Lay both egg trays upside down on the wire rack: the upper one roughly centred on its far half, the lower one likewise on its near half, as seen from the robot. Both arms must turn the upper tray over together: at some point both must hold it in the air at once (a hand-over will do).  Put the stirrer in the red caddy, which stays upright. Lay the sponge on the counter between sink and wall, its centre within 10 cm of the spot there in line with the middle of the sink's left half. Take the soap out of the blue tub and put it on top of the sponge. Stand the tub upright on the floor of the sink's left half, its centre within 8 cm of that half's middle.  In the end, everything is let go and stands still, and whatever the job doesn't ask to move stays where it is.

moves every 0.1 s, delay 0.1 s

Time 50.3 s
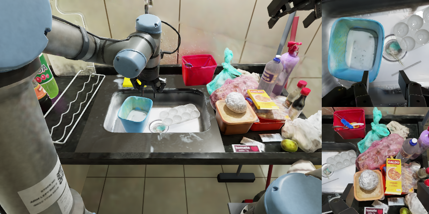C543 R582552383499587549600500502087 L485626404494598521599507493045

L507426453517484482500
L505430448517484481500
L502436446516485479500
L500443444514486479500
L498452446512488479500
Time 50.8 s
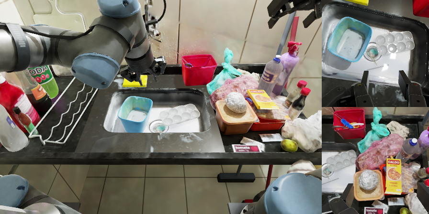C543 R582552383499587549600500502087 L488591380514586549595474517045

L498460450510489481500
L497469456509491482500
L496476463507493485500
L496484472505495488500
L498491483503497493500
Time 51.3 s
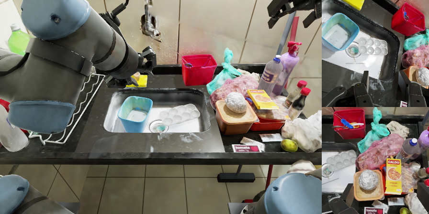C543 R582552383499587549600500502087 L487577362527574562583450524045

L500498492501499497500
hold
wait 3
R499501502500499500500
R495505508499496498500
R489511518498492496500
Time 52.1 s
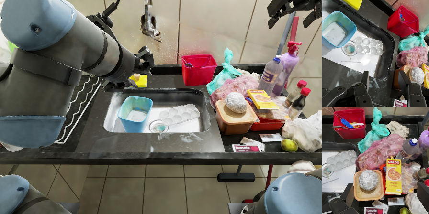C543 R582552383499587549600500503087 L486576359529571564580446524045

R481519528496487494500
R475525536496483492500
R469532541495478491500
R464539545495475489500
R460549548493472488500
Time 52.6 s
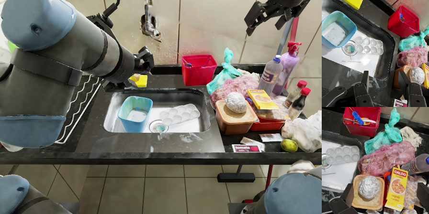C543 R572563397498590543596490527087 L486576359529571564580446524045

R455556549493470488500
R452564547493468488500
R449570544493466488500
R448577539493465488500
R449584534492464488500
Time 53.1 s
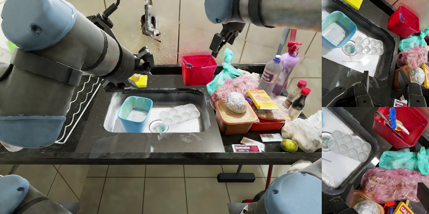C543 R551590418497595532568479570087 L486576359529571564580446524045

R449586528492464490500
R452589521492464490500
R454588514493465491500
R459586508493466492500
R464584502493469493500
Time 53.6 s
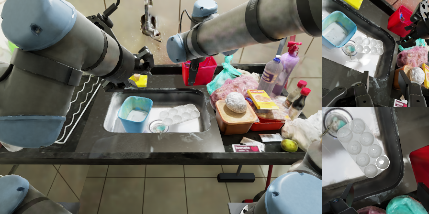C543 R529629428498598519517481597087 L486576359529571564580446524045

R469578498494471494500
R473570495495475495500
R479561492495478496500
R484550492495482496500
R488536493497486497500
